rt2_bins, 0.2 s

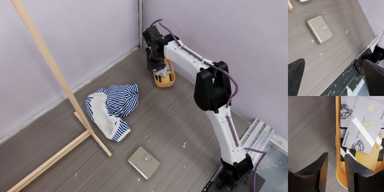R 535 -462 67, 39 -31 -87, -63 -78 0, 25. L 185 95 253, 58 -77 -28, -48 -60 64, 87. Camera 148 6 759, 38 -39 -84, -71 -70 0

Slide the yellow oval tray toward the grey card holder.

0 128 127 124 128 129 128 185 128 128 128 128 128 128 0
